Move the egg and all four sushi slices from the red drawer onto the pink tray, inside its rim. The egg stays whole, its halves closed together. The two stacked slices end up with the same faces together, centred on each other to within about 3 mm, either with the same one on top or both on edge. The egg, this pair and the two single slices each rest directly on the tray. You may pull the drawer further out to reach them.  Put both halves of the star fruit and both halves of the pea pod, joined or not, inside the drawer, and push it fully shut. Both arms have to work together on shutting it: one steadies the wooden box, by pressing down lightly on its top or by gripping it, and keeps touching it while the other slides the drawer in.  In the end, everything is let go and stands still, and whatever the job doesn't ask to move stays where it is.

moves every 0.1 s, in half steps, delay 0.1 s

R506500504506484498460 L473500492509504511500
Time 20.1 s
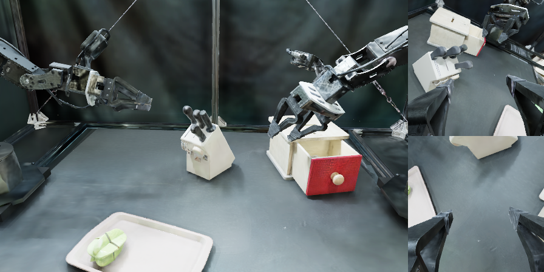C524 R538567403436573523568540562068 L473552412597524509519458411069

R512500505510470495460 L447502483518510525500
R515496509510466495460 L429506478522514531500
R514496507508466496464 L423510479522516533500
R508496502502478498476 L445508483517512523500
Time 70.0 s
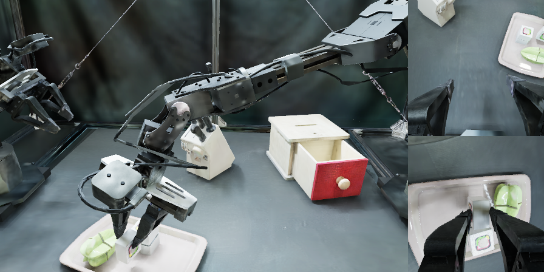C524 R470591351463592484413472541020 L432560404576565501503498400069

R510542503502500494490
R510540505502500492490
R510538505502500492490
R510536505502500492490
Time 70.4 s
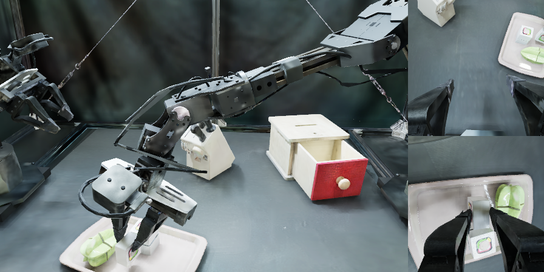C524 R470592351463592484413472541020 L432560404576565501503498400069

R508532503
R508526502
R506514502
R504510502
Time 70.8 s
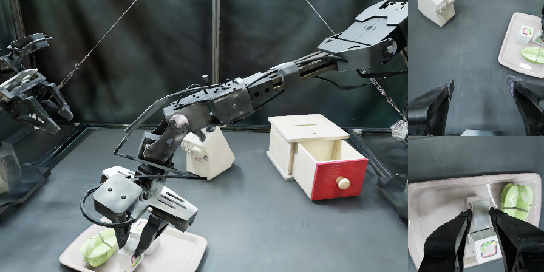C524 R471595351465593485412474541020 L432560404576565501503498400069

R502506500
R502506500
hold
hold
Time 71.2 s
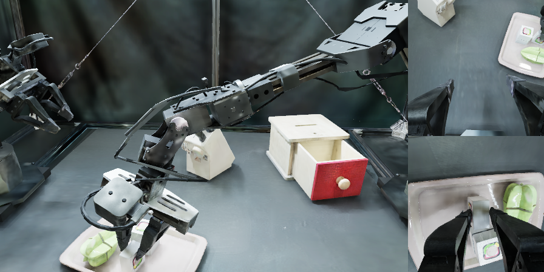C524 R471597351466593485412475541020 L432560404576565501503498400069

hold
R500498500500500500514
R500498502500500500513
R500498500500500500509
hold
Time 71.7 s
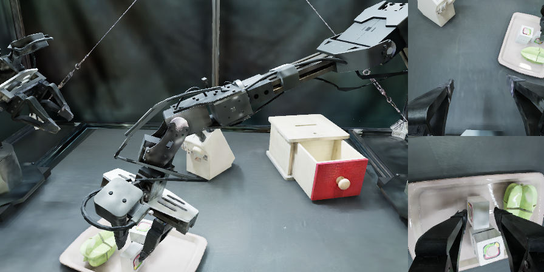C524 R471597351466593485412475541031 L432560404576565501503498400069

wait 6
R502476500
R504450500
R514410503
R518370505498500506500
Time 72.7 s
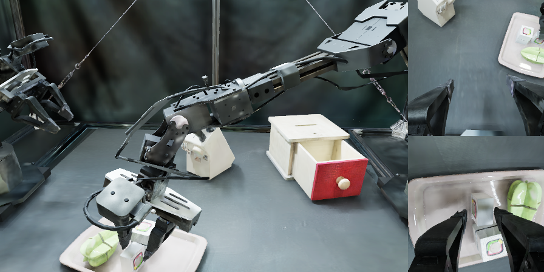C524 R473595351469594485411477540031 L432560404576565501503498400069

R541370521500496506500
R562390538502492502500
R569430552504490498468
R568460556504488496468
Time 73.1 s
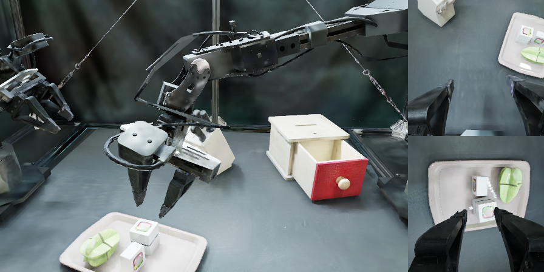C524 R481577355469594485410476537025 L432560404576565501503498400069

R566478556504488496482
R546484537502492498500
R548486537504492498500
R555486541504490498500
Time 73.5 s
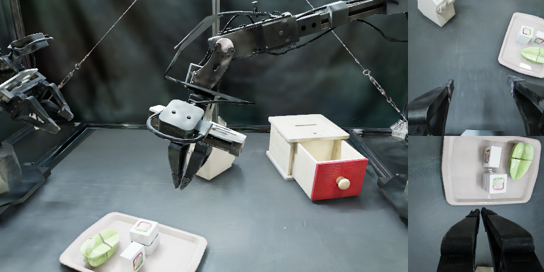C524 R491574364473595485407478530000 L432560404576565501503498400069

R563486548506488498500
R547488539504492498500
R549490539504490496500
R557492543504488496500
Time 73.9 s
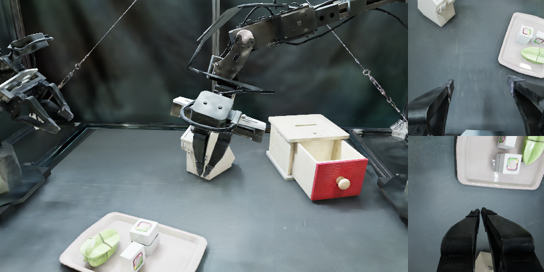C524 R501572372475596486405479523000 L432560404576565501503498400069

R565490548504488496500
R548492537504492496500
R548494537504492496500
R557496543504488494500
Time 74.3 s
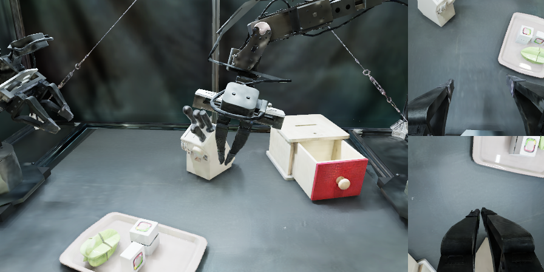C524 R510570379478597487403480516000 L432560404576565501503498400069

R565494550506488494500
R549498539504492494500
R548498537504492494500
R557498543506488494500
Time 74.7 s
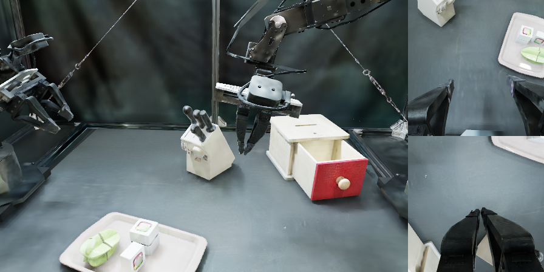C524 R519569387481598489402482509000 L432560404576565501503498400069

R565496552506488494500
R551500539504492494500
R551502539504492494500
R559502542505488492500
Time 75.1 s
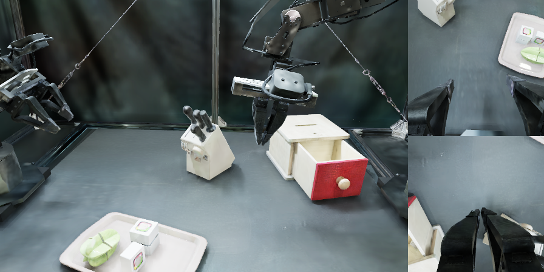C524 R528568395484598490401484502000 L432560404576565501503498400069

R567502550505486492500
R551502539503492492500
R551502539503492492500
R557504543505488492500
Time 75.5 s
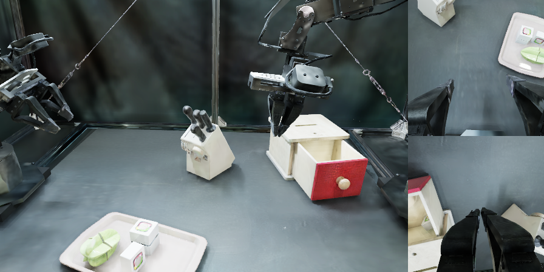C524 R538567402487599492401486495000 L432560404576565501503498400069

R565502552505488492500
R551504539503492492500
R556508533501494490500
R566510530501492490500
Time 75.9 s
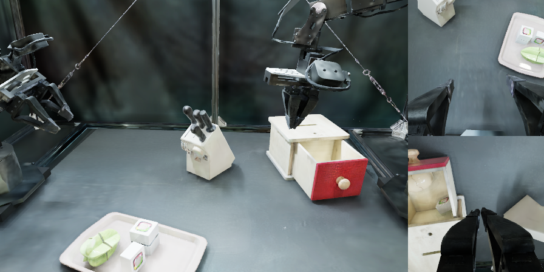C524 R547566410490599495401489488000 L432560404576565501503498400069

R574512535501492488500
R556512527499496490500
R551516517497498488500
R547516509497498488500
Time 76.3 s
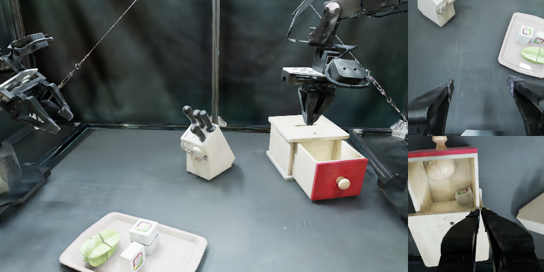C524 R557566415493600496402493484000 L432560404576565501503498400069

R547516509497498490500
R539516508497498490500
R534516506495500490500
R526514504496500492500
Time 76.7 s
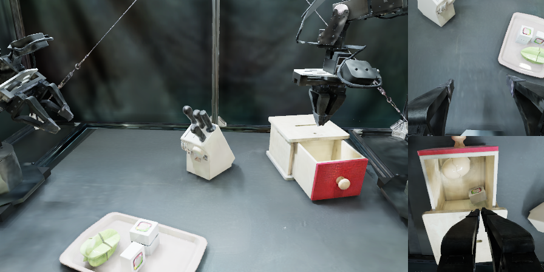C524 R564567417496600495401495483000 L432560404576565501503498400069

R524512503498500492500
R522514501498498492500
R522514503496498492500
R522514503496500492500
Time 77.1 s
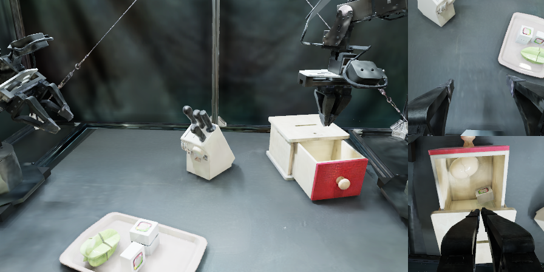C524 R567567417497600495401497483000 L432560404576565501503498400069

R518512501496500492500
R510512499498500494500
R506510498498498494500
R506510498498498494500
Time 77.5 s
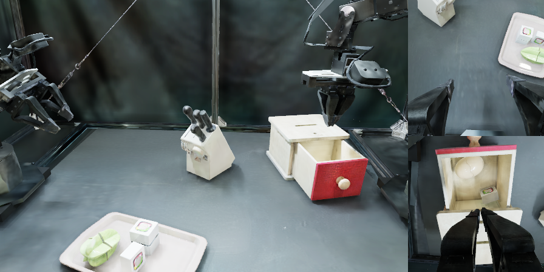C524 R569567418498600495401497484000 L432560404576565501503498400069

R504510500498498494500
R506510498498498494500
R504510498
R502506498
R500504500
hold
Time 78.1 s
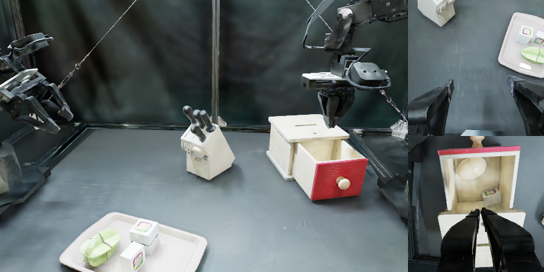C524 R570568418500600494401499483000 L432560404576565501503498400069

hold
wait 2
R500506500514500507500
R502514500529500514500
R502516498537500520500
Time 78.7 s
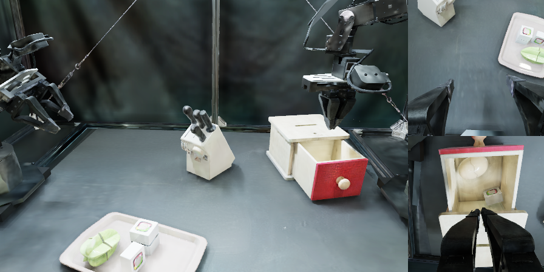C524 R570570418499600498401499483000 L432560404576565501503498400069

R500516500539500522500
R500518502539500520500
R498518502539498520500
R500518502541498519500
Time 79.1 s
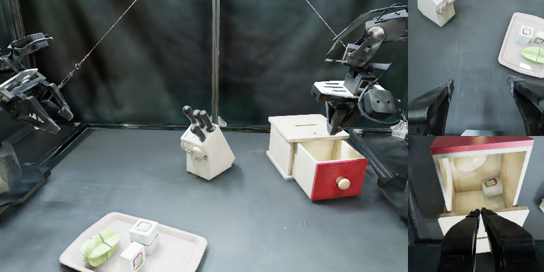C524 R571573418488597522402491484000 L432560404576565501503498400069

R500518504541498521500
R498524506535496518500
R497530510529494514500
R497542518518496507500
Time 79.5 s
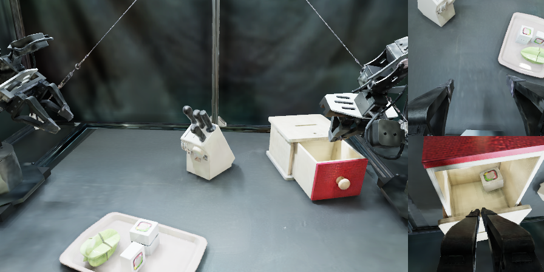C524 R572577419478588543403484482000 L432560404576565501503498400069

R495554522508496502500
R495558524
R495552524
R495544520
